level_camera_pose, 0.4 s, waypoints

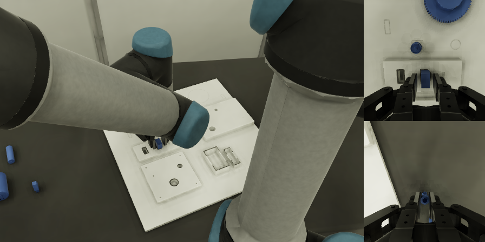R 287 660 582, 0 100 0, 99 0 17, 11. L -53 660 561, 0 100 0, 91 0 42, 23. Camera 700, 1 72 69, 100 -1 0
R572665395500600500599500517011 L487665390500600500591500542023

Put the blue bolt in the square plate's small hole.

R571661396500600500599500517000 L486660390501600500591500541023
